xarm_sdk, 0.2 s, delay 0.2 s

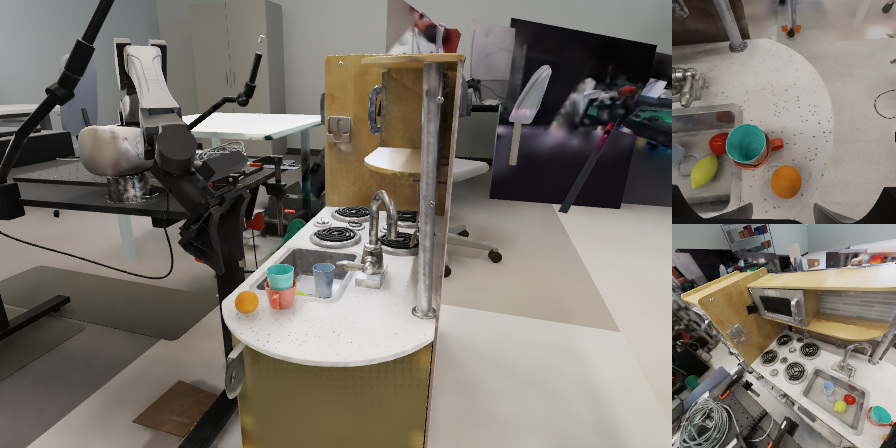R 495 -364 93, 72 -2 -69, -5 -100 -3, 56. Camera 884 -943 389, -30 90 -32, 95 32 0
arm.set_servo_cartesian([494.7, -364.0, 93.1, -177.9, -46.1, -4.4])
arm.set_gripper_position(647)

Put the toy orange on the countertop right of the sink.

arm.set_servo_cartesian([495.4, -366.8, 106.3, -178.5, -47.0, -3.8])
arm.set_gripper_position(646)
